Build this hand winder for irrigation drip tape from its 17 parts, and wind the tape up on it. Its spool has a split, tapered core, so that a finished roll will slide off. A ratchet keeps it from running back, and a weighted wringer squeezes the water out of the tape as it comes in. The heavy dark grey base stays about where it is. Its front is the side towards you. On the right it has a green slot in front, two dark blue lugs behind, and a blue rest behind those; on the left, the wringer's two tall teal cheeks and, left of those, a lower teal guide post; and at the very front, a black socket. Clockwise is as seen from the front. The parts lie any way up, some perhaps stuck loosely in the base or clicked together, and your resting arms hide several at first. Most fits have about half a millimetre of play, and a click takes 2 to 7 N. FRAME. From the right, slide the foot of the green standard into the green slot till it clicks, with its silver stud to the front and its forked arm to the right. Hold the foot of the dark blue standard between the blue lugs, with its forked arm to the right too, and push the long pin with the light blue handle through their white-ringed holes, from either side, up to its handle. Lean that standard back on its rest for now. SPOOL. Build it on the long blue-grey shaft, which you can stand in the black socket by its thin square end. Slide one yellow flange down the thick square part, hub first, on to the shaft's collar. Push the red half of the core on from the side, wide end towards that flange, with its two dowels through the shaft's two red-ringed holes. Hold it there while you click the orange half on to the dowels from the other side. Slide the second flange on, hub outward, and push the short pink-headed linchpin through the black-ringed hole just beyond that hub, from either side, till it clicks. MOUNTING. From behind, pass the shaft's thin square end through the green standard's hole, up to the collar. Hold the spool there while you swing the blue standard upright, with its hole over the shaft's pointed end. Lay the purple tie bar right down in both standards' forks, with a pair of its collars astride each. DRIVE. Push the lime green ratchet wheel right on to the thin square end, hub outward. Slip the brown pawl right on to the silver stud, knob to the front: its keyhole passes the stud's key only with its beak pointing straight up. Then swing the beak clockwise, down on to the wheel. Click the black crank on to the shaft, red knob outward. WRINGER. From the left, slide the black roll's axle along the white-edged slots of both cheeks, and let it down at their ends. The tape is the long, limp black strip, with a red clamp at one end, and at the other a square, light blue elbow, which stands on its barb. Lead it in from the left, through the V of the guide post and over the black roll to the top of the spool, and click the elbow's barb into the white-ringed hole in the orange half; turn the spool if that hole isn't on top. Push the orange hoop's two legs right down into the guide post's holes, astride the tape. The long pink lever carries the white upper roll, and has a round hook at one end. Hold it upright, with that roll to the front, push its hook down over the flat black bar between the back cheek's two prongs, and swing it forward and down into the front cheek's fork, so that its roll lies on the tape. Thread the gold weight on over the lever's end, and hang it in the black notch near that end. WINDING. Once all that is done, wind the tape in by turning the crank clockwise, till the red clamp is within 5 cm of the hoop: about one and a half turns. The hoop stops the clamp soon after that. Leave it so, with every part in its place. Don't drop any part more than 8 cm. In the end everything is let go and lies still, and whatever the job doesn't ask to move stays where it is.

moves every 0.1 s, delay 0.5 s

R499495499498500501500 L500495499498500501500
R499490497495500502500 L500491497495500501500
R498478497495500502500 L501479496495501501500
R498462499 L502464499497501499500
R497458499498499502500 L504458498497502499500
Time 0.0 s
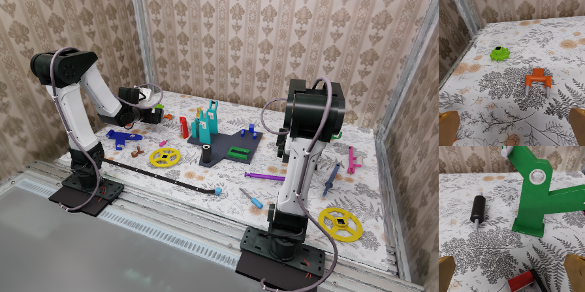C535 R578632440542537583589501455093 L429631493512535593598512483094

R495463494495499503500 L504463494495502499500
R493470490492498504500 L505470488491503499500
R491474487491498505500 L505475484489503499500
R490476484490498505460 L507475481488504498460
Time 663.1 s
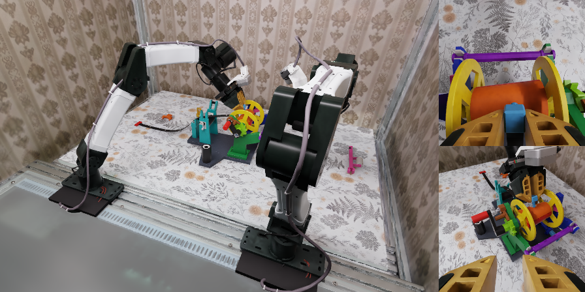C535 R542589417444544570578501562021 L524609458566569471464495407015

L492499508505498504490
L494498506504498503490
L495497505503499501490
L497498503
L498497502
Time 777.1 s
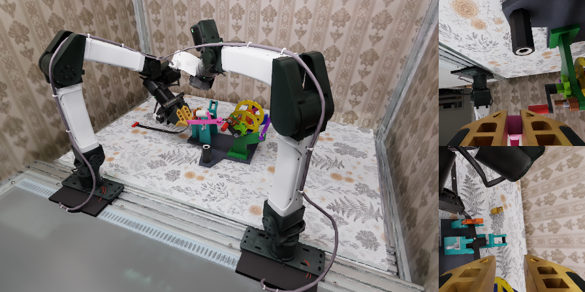C535 R490582455472550582538427557022 L479610436564565459557495582010

R514501520494490528500 L495498495498500503491
R517505517495490529500 L495488497499500504491
R520511514495489528500 L494479498499500505491
R523519509494489527500 L497469503506502504491
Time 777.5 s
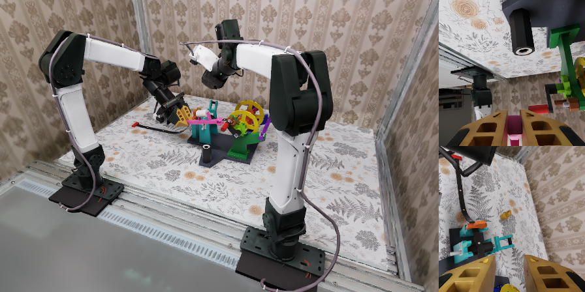C535 R498584461459552575552446566022 L479610436564565459557495582010

R525522507495489526500 L498467506511504504491
R516517505497490520500 L495479504510504505491
R515514503498490518500 L495491505514506506491
R516513502499491518500 L494500507517507508491
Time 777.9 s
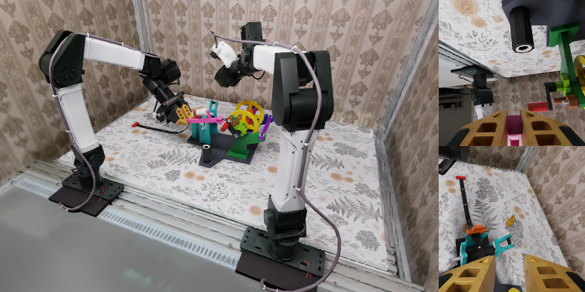C535 R506585465446546571562465570022 L479608436564565459557495582010

R518515500499491517500 L497501512522509509491
R521517500498493515500 L500500516524509508491
R516513500499493512500 L500503519525509509491
R510510499500494509500 L500508521525509510491
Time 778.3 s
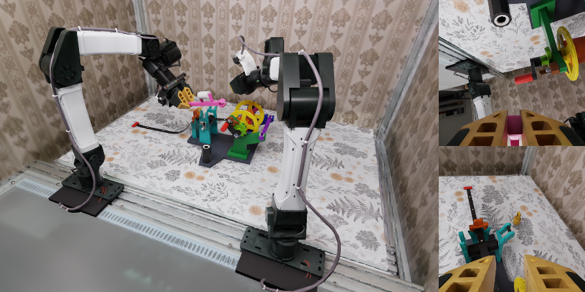C535 R516592466436539566567485573022 L481595439566566464559484580010

R504507500500494506500 L502510524525509511491
R501508501500494505500 L503509525526508511491
R501508502501495504500 L504508527527508511491
R501508502501495503500 L504506527528508510491
